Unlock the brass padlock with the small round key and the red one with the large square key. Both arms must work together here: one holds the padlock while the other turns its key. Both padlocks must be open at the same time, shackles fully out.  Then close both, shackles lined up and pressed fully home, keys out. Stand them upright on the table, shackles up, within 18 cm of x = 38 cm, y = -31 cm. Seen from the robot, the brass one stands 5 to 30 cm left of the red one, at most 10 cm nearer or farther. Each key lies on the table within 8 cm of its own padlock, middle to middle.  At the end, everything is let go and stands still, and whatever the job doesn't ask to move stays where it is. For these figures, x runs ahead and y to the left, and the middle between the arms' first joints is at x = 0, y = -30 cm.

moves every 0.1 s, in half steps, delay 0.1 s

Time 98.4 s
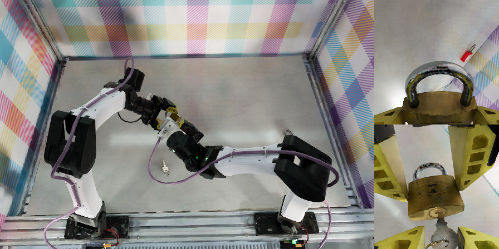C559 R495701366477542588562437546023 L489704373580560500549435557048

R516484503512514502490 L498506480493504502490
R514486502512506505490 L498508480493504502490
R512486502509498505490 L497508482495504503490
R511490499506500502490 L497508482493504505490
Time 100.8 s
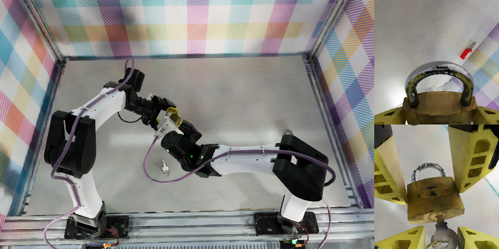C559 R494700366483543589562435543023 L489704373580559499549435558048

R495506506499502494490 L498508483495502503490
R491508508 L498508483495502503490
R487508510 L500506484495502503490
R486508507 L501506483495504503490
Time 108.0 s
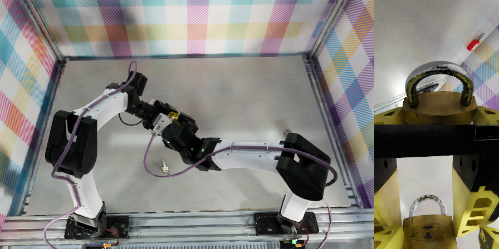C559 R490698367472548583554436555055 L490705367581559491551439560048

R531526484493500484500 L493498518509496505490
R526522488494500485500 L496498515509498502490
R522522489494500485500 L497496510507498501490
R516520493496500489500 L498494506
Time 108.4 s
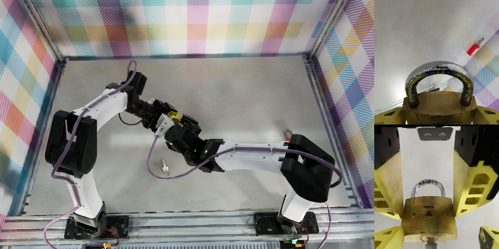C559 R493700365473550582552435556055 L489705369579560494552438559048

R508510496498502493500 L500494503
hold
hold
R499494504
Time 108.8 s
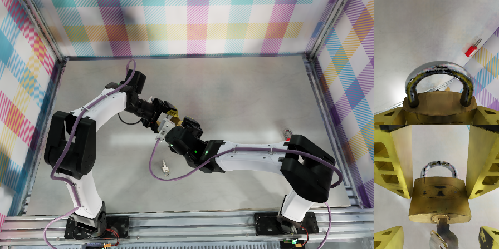C559 R495702364476553581549434558055 L489704370580560496551437558048

R499494504
R497494503
R497494503
R497494503
R499494504
R497494503
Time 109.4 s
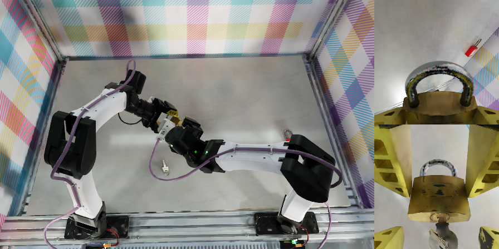C559 R495702364476553581549434557055 L489704370580560496551437558048

R497494503
R496496502
R493494499500500503460
R491490498500500503460
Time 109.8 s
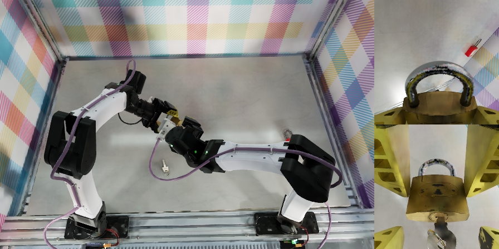C559 R495702364477553582549434557046 L489704370580560496551437558048

R491490498500500503463
R494490501502500501481
R494490501502500501482
R494492501502500501482
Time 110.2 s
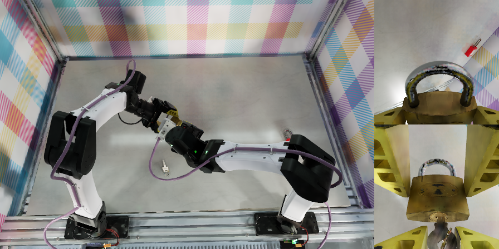C559 R495702364477553582550434557018 L489704370580560496551437558048

R494492501502500501482
R494492501
R494492501
R494492501
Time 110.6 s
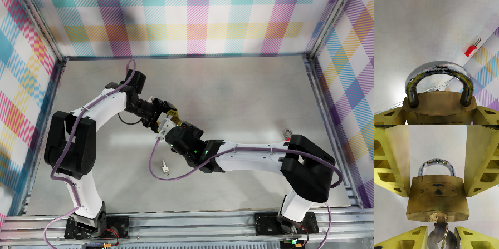C559 R495702364477553582549434557018 L489704370580560496551437558048

R494492501
R494492501
R494492501
R494494501
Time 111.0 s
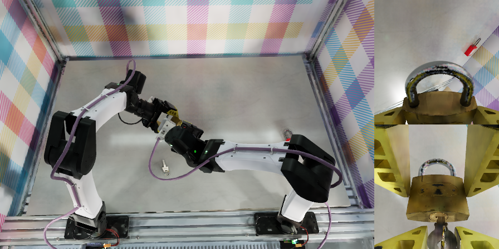C559 R495702364478553582549434557018 L489704370580560495551436558048

R494494501
R494494501
R494494501
R494494501
R494494501
R494494501
R494494501
R494494501
R494494501
R494494501
R494496501
R494494501
R494496501
R496496502
R496496502
R496496502
R496496502
R496496502
R496496502
R496496502
R496496502
R496500505503502503490
R498504509504506501490
R495506512504506501490
R497506513504506501490
R498506514 L503502497
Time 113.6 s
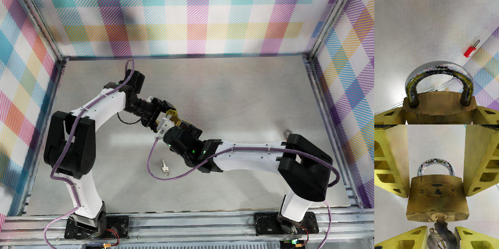C559 R494702365478552583550433555018 L488704371580560497551437559048

R498506514 L505500494
R498506512 L508498494
R499504510 L506498492
R499504510 L508498491
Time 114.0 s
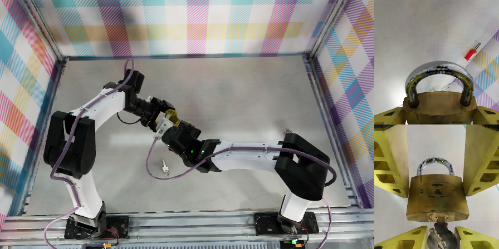C559 R494703366479552583550433554018 L488705371579561498551437558048

R501504508 L508498491495504496490
R499504507 L508498491495504496490
R499504507 L508498491495504496490
R499504507 L508496491495504496490
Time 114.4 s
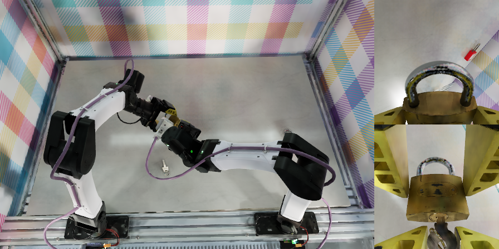C559 R494703366480551584550432554018 L488705372579562498551436558048

R501504506 L508496491495504496490
R501504506 L508496491495504496490
R499502504 L508496491495504496490
R499502504 L508496491495504496490
R501502506 L508496491495504496490
R499502504 L508496491495504496490
R499502504 L508496491495504496490
R501502506 L508496491495504496490
R501502506 L508496491495504496490
R496502502498502499490 L506498492
R491502498495506496490 L507498495497502497490
R493506496501506498490 L508498494
R495512493507506504490 L510498491
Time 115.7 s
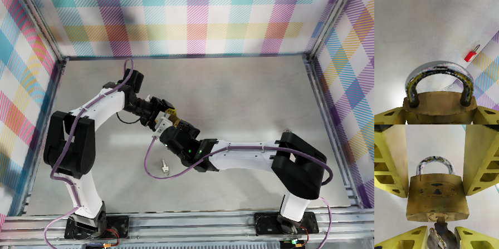C559 R493703367482551584551432553018 L487705372579562499551436557048

R501514496506494508490 L512498489495504496490
R507514498505486509490 L513496487495504496490
R510510501495484503490 L513496487494504495490
R513504500483484496490 L514494486494504495490
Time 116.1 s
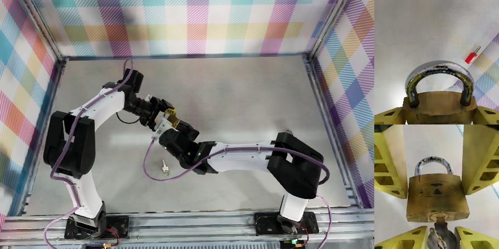C559 R493704367481547586553431549018 L487705372578563500552436557048

R511500496484494492490 L516492484494504492490
R511494496486504488490 L514492483492506491490
R509494495497504495490 L514492483494506492490
R505494497506504502490 L514494483494506492490
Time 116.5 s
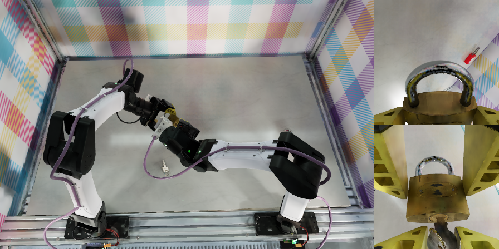C559 R493703367482550584552432552018 L487705373578562500551437558048

R506496499506496505490 L513496482494506495490
R501496498503488505490 L513496482494506495490
R503502497500490503490 L511496481494506495490
R502504494496494502490 L512496479492506494490
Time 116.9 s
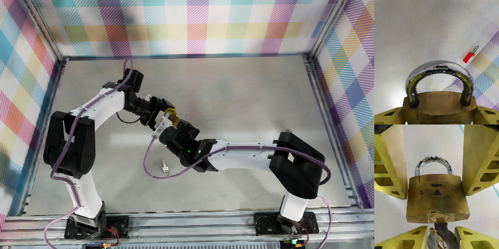C559 R493703367482549585552431551018 L487705373579562500550436558048

R501504493494494501490 L512496479492506494490
R502504494494496501490 L512496479492506494490
R502502494494496501490 L512496479492506494490
R502504494494496501490 L511496481492506494490
R502504494494494501490 L511496481492506494490
R502502494494494501490 L511496481492506494490
R502504494494494501490 L511496481492506494490
R502504494494494501490 L511496481492506494490
R502504494494494501490 L511496481492506494490
R502504494494494501490 L511496481492506494490
R502504494494494501490 L511496481494506495490
R502504494494494501490 L511496481494506495490
R502504494494494501490 L511496481494506495490
R501500493493498499490 L509500486495506496490
R498496493490500497490 L506502492498504499490
R499500492497502500490 L506502492
R498508490505502504490 L506502492
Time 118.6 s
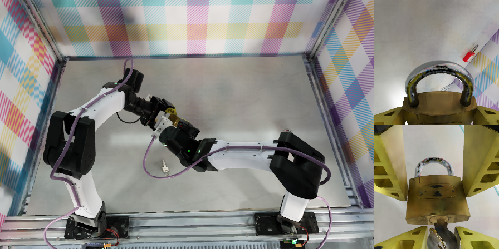C559 R493703367483550585552431551018 L488705372579561499550436558048

R501510496505492507490 L506504492
R506514499502484510490 L505504494
R510510501493482505490 L505504491
R513502500484484497490 L506500492
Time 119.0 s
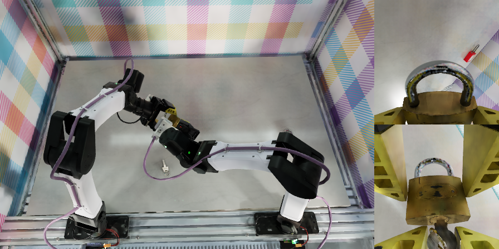C559 R493703367482548586552431549018 L488705372578562499551436557048

R511496496485494493490 L508498491495502496490
R512492495488504490490 L506498490495502496490
R509490495498506496490 L506498490495502496490
R507490498507504504490 L505500491494504498490
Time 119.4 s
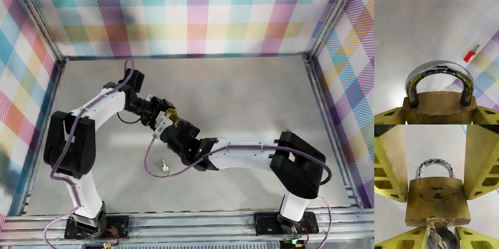C559 R493703368481551584551432553018 L488705372579562499551436557048

R506492499506498505490 L503502490
R501492498504490508490 L503502490
R501498496499492504490 L502504488494502501490
R502502494496494502490 L502504488494502501490
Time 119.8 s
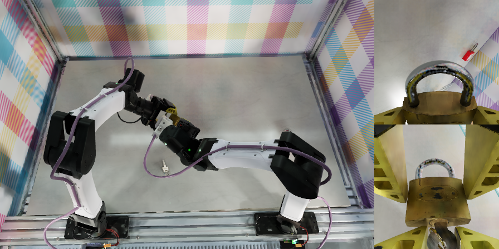C559 R494702368482550585551431551018 L488704372579561499550435557048

R502500494496494502490 L503504487493502499490
R502500494496494502490 L503504487494502498490
R502500494496494502490 L503504487496502499490
R502500494496494502490 L503504487493502499490
R502500494496496502490 L503504487493502499490
R502500494496494502490 L503504487494502498490
R502500494496494502490 L503504487493502499490
R502500494496494502490 L503504487493502499490
R502500494496494502490 L503504487493502499490
R502500494496494502490 L503504487496502499490
R502500494496494502490 L503504487494502498490
R502500494496496502490 L503504487493502499490
R502500494496494502490 L503504487494502501490
R501504493490498515490 L503504487494502498490
R501506493484502526490 L503504487494502498490
R499506492478506536490 L503504487496502499490
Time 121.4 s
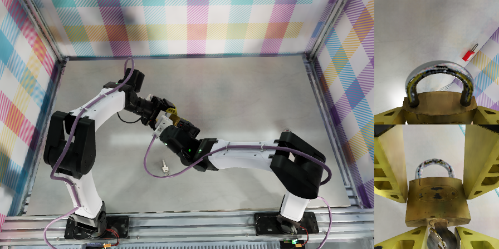C559 R494702368482550585553432551018 L488704372579561499551435557048

R499506492473506542490 L503504487494502501490
R496506486467506546490 L503504487493502499490
R496504486464504546490 L505502488494502498490
R497502485463506547490 L506500487493504496490
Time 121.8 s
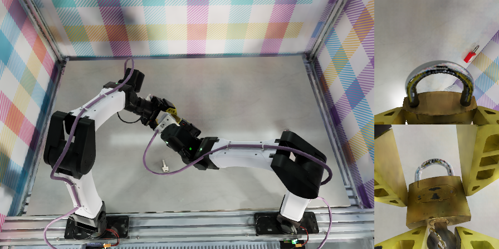C559 R493703368479553582566446552018 L488705373578562500551435557048

R497502485463504547490 L506500487493504496490
R498502483463506547490 L507498485491502495490
R498502483463506545490 L507498485491502495490
R498502483464506546490 L507498485491502495490
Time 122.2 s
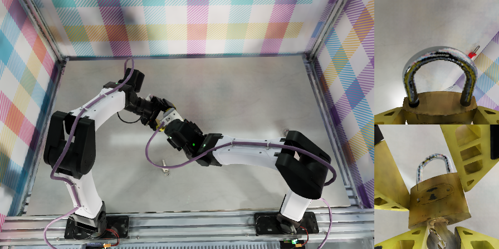C559 R493704368472558576578467553018 L488705373578562500552436556048

R498500483464504546490 L507498485491502495490
R498500483471502535490 L507498485491502495490
R498500483480498525490 L507498485491502495490
R500500484486496517490 L507498485491502495490
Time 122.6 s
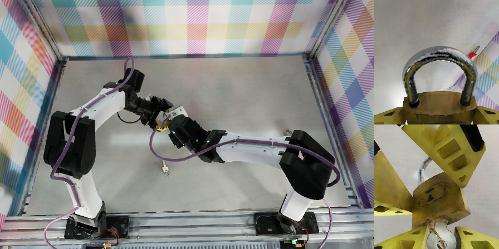C559 R493704367467562571585487551018 L488705373578563500552436556048

R500500484490494512490 L507498485491504495490
R500500484491492511490 L507498485491504495490
R500500484492492509490 L507498485491502495490
R502500486492492509490 L507498485491502495490
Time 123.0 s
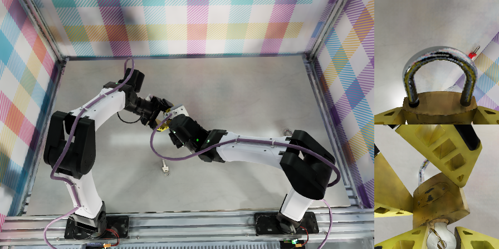C559 R493704367466562571586490550018 L488705373578563500552436556048

R502500486492492509490 L507498485491502495490
R502500486492492509490 L507498485491504495490
R502500486492492509490 L507498485491504495490
R502500486492492509490 L507498485491502495490
R502500486492492509490 L507498485491502495490
R502500486492492509490 L507498485491502495490
R502500486501488496490 L507498485492504494490
R503498487508484484490 L507498485492504494490
R506498490516480472490 L507498485492504494490
R508498494522480464490 L507498485491502495490
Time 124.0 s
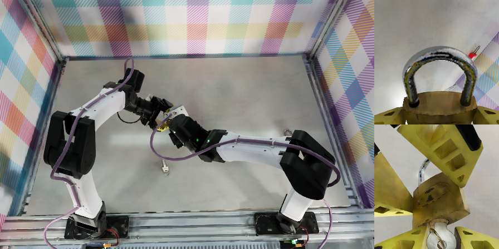C559 R493704367467562571585487551018 L488705373578563500552436556048

R508498494526480459490 L506498487491502495490
R507500495527480455490 L506500487493502496490
R505502497528480453490 L505502488494502498490
R504502498528480453490 L503502490494502498490
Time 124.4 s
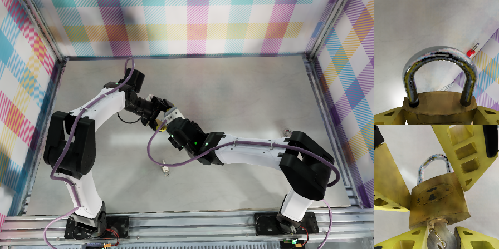C559 R493703367472559576577466555018 L488704372579561499551435557048

R503500500530480455490 L501502493
R502500501529480456490 L502502494
R502500504529482456490 L501502496
R502502504530482457490 L501504496
